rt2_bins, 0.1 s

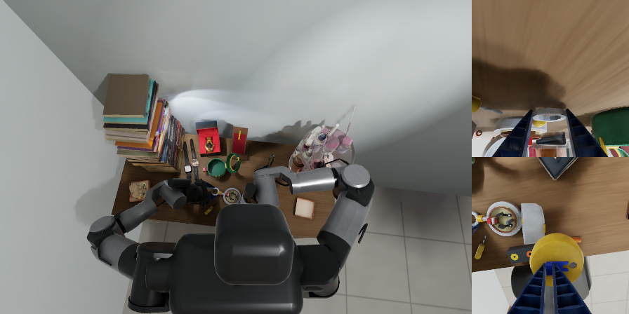R 220 -87 176, -2 3 -100, -25 -97 -2, 8. L 301 104 17, 17 -53 -83, 95 31 -1, 39. Camera 70 10 1239, 32 -1 -95, 1 -100 1

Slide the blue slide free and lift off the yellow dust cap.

0 131 115 111 128 128 128 255 128 128 128 128 128 128 188
